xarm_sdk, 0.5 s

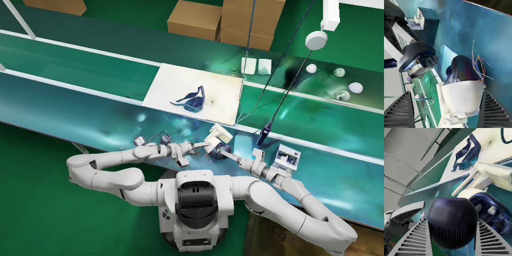R 290 -206 192, 63 67 -39, 15 -60 -79, 78. L 339 -80 170, 24 -83 -50, -5 50 -86, 118. Camera -195 17 1368, 49 -2 -87, -6 -100 -1
right.set_servo_cartesian([290.1, -206.3, 191.6, -116.5, -28.4, -30.0])
right.set_gripper_position(552)
left.set_servo_cartesian([338.6, -79.7, 169.8, -120.0, 4.5, -166.4])
left.set_gripper_position(835)

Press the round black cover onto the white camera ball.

right.set_servo_cartesian([286.7, -222.9, 178.6, -124.4, -8.6, -33.3])
right.set_gripper_position(496)
left.set_servo_cartesian([343.3, -88.8, 151.3, -124.1, 8.0, -154.6])
left.set_gripper_position(850)
